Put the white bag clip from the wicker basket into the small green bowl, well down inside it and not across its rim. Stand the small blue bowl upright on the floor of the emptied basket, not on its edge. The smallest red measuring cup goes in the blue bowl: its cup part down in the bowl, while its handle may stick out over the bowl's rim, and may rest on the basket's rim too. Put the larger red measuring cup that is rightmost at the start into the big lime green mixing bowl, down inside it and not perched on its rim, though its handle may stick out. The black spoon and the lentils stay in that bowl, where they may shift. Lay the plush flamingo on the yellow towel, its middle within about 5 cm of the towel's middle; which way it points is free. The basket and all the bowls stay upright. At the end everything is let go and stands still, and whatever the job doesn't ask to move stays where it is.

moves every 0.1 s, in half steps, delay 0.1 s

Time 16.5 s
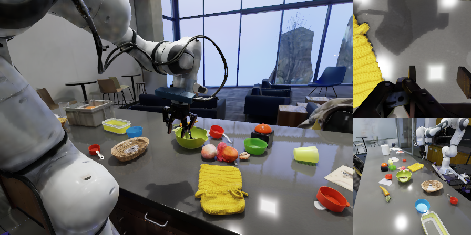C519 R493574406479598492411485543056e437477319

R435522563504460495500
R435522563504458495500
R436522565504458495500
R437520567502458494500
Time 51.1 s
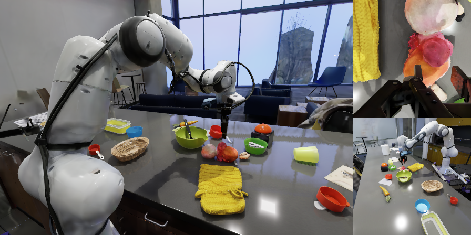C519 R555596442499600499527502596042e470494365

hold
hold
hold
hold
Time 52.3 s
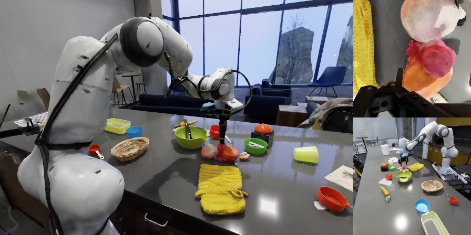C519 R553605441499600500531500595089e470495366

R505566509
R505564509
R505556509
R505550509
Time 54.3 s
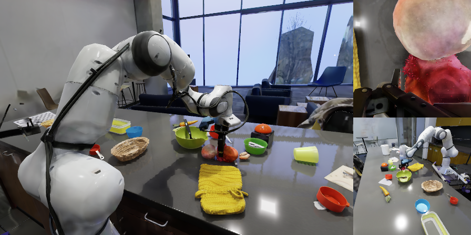C519 R553622442500600500531500595089e473501372

R506498502
hold
hold
R496500499
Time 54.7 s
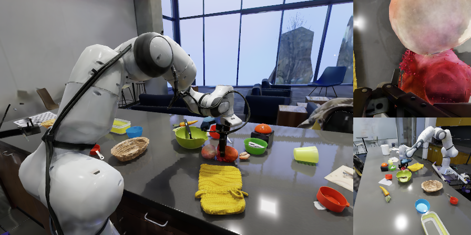C519 R554621443500600500531500595089e474501372

R494500498
R497500498
R497500498
R497500498
R497498498
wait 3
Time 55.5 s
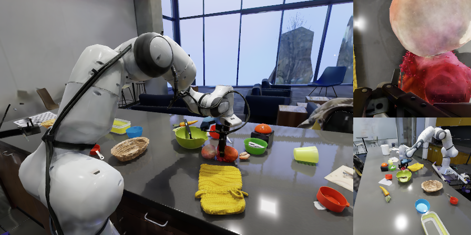C519 R554622443500600500531500595089e474501372

hold
R500498500500500500460
R500498500500500500460
R498498499500500500460
R498498499500500500460
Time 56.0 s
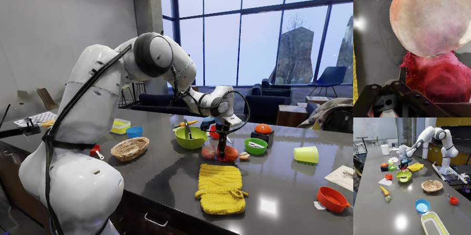C519 R554622443500600500531500595066e474501372

R498498499500500500460
R500500497500500500460
R500500497500500500460
R500500497500500500460
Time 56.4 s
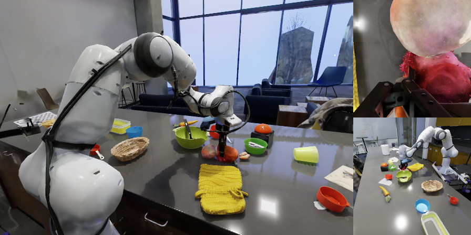C519 R554621443500600500531500595057e474501372

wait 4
R502478484
R506458469
R509434453
R507418442500502500490
R500414432500512500490
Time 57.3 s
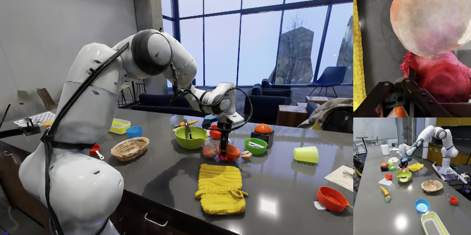C519 R556615439499600500532500595057e473498369

R495416425500520500490
R487428416498532499490
R479438410497540498490
R471452404497546498490
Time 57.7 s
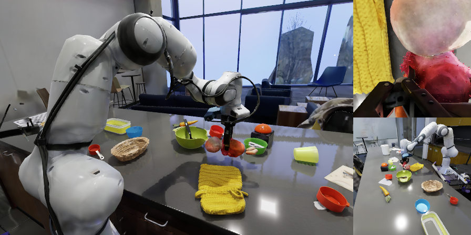C519 R557604429498600501543499590057e469492361

R463460402497548498490
R456470401497550498490
R451476403498550496490
R449484404497548495490
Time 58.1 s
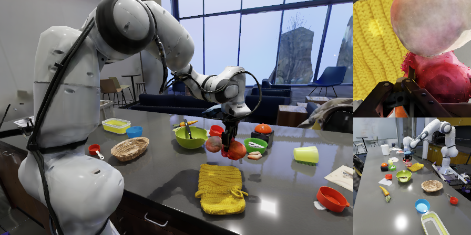C519 R553600415497600500563502578057e465485352

R449490406498548493490
R449494409501548493490
R451498410502550491490
R454506413502550491490
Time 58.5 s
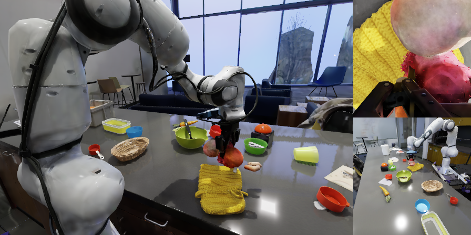C519 R546600401496600499580503560057e460481341

R456510414502548491490
R467506441502534491490
R477516451502526491490
R486524463502520491490
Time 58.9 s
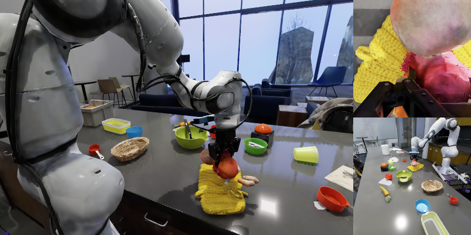C519 R540603391496600500589504545057e457478333

R492530465502516491490
R498522473502512491490
R506520482502508491490
R510516490502506491490
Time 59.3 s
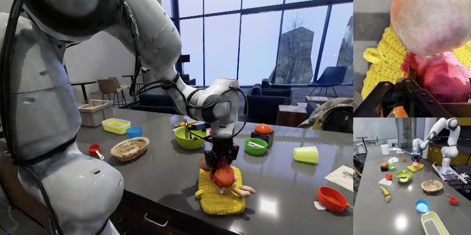C519 R537608386496600500592503540057e456478331

R514516496501504493490
R514518498501504493490
R516518500501504493490
R517520501501504493490
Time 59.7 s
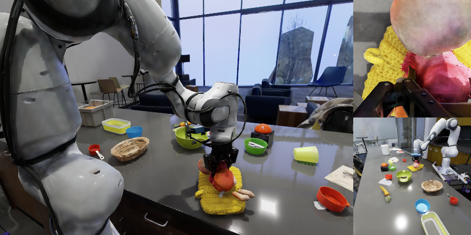C519 R536611386497600500592503539057e456478332

R516520502501504493490
R518520504501504493490
R516514505502504494490
R516508505502504494490
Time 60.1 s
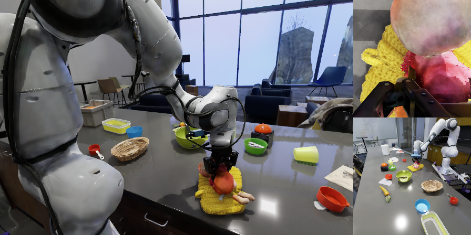C519 R536614385498600499592502539056e457479333

R516504505502504494490
R516500505502502494490
R515500507502502494490
R515500507502502494490
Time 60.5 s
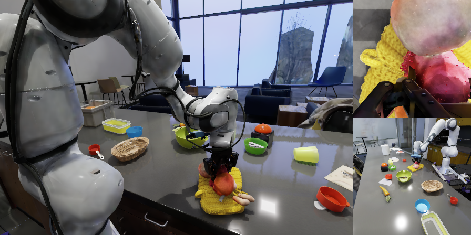C519 R537614385498600500592502539056e457479334

R513500506
R509500502
R504500501
hold
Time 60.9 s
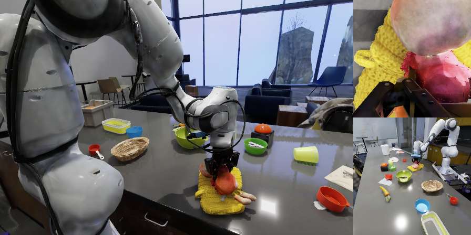C519 R538614386500600501592500538056e458479334

hold
hold
hold
R500500500500500500533
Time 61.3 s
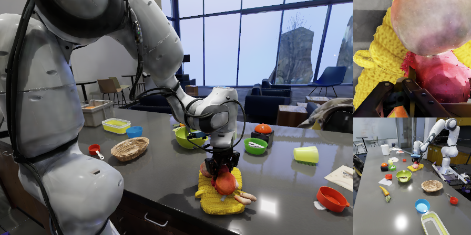C519 R538614386500600501593500538056e458479334

R500500500500500500533
R500500500500500500533
R500500500500500500524
R500500500500500500516
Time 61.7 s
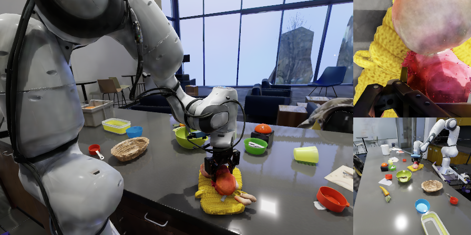C519 R538614386500600501593500538082e458479334

R500500500500500500507
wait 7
R500474500
R500448500
R500418500
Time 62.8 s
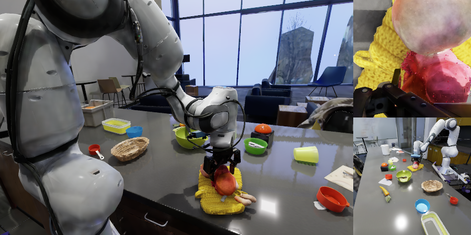C519 R539613386501600501593499537088e457479333

R498396496
R505388491
R514388486499498502500
R536406477498494503500
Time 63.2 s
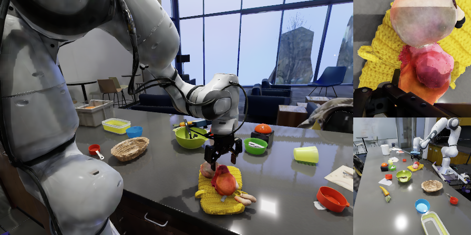C519 R541600387501600502593498537088e454478327

R555424472496492502500
R573448469496488502500
R586468466495484503500
R593486466495484503500
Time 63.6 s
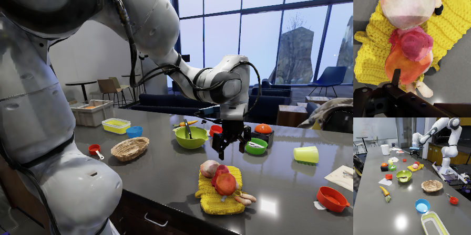C519 R549589383502600502592497540088e453477326

R598498470496484505500
R601504475495484506500
R601504475495484506500
R603504476495484506500
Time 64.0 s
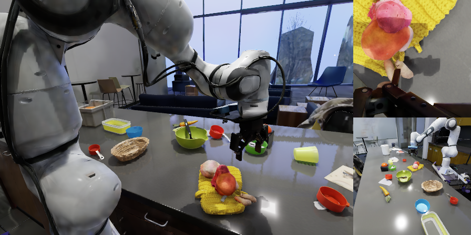C519 R563589379502600502589497545088e459479332

R603502479496484505500
R603502479498484506500
R603502479498484506500
R604500478498482506500
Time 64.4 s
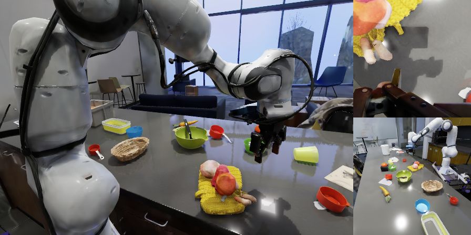C519 R577589375502600502587498549088e467483340

R604500478496482505500
R604500478496482505500
R604502480496482505500
R603502482499482504500
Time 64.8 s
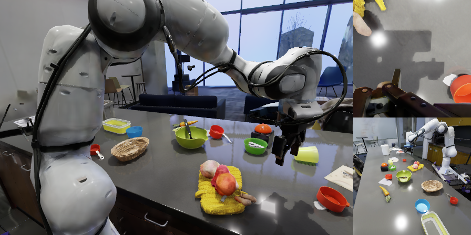C519 R591589370501600501584498554088e477489346

R604502485499482504500
R604504488499482504500
R603506489499482504500
R603512489499482504500
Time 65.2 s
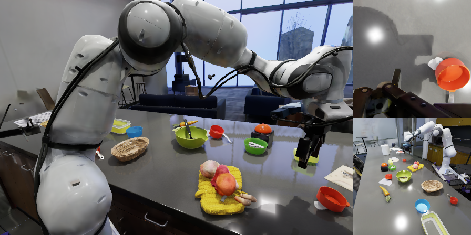C519 R605589366501600501581498559088e487496349

R601518491499482504500
R575516498499484504500
R567526502499484504500
R556530506499484504500
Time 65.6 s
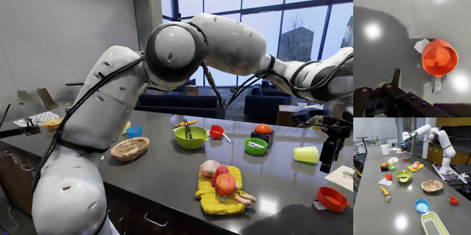C519 R617591362501600501578499562088e498506350

R552530508499486504500
R538522510500488503500
R527524511500488503500
R516524512500490503500
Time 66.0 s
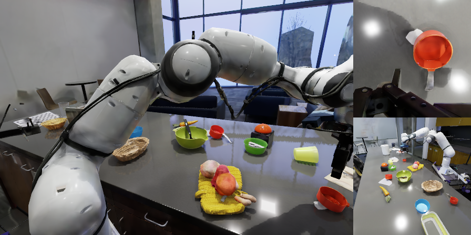C519 R624596361501600500577499564088e503513349

R509524515502490504500
R506522515502490504500
R506520515502490504500
R506520512500492503500
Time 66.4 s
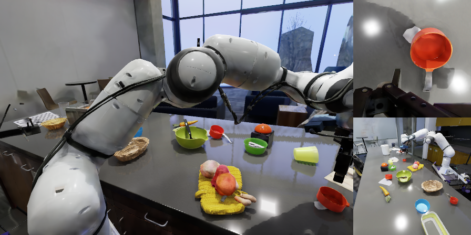C519 R625599361500600500576500565088e506516349

R504518514500492503500
R504518514500492503500
R503514515503492502500
R503508515503492502500
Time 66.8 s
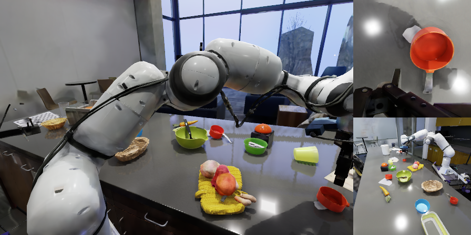C519 R626602361500600500576500565088e507517349

R503504515502492501500
R502500514502492501500
R500500516502492501500
R500500516502492501500
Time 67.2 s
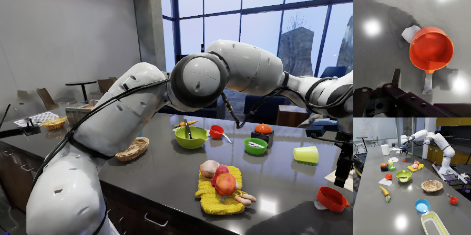C519 R626602361500600500576500566088e507518349

R500502513502494501500
R498502509
R496502505
hold
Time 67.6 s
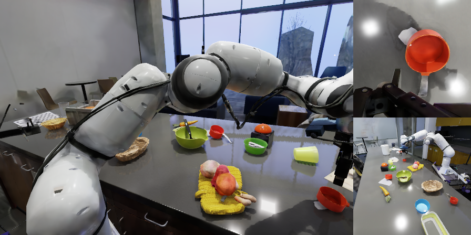C519 R626602363500600501574500568088e507519350

hold
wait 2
R494524498
R491550498
R491572498
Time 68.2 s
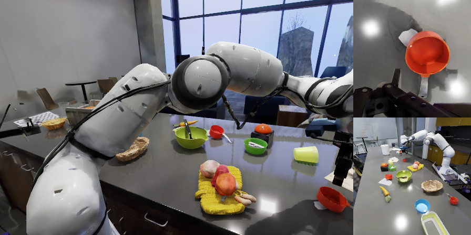C519 R626604363499600501574500568088e508520350

R494582498
R496576499
R497552500
R497538500
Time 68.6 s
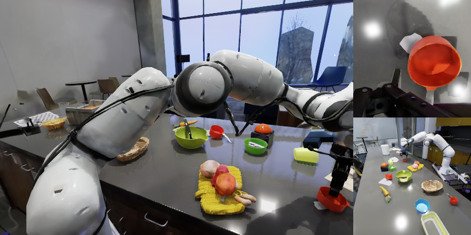C519 R625615362498600501574501568088e509522351

R499528502
R498528503
R498528503
R499528502
